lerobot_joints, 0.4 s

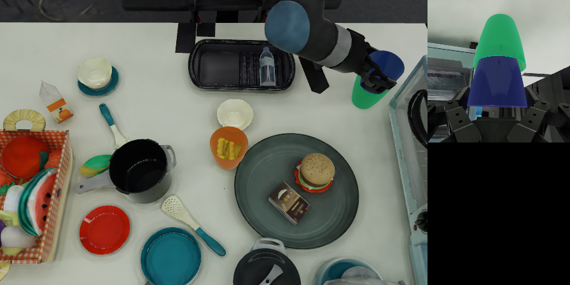R joints -185 -74 127 -123 -37 63, 422 294 123, -14 82 -56, -98 -18 -2, 74. Camera 924 -56 743, -47 0 -88, 0 100 0
{"j1.pos": -185.2, "j2.pos": -73.9, "j3.pos": 127.3, "j4.pos": -122.7, "j5.pos": -36.7, "j6.pos": 63.2, "grip.pos": 87}

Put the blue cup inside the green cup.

{"j1.pos": -185.3, "j2.pos": -70.8, "j3.pos": 128.4, "j4.pos": -126.6, "j5.pos": -36.8, "j6.pos": 63.1, "grip.pos": 100}
